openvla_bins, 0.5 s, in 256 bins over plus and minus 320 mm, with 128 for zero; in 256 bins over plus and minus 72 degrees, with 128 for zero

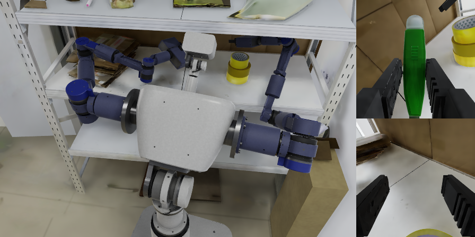R 285 -399 1547, -70 -17 69, 70 -32 64, 43. L 58 -341 1467, 65 -36 67, 62 76 -19, 19. Base. Camera 981, 0 -73 -69

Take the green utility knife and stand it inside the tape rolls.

79 142 100 96 65 159 137 128 128 128 128 128 128 0 128 128 128
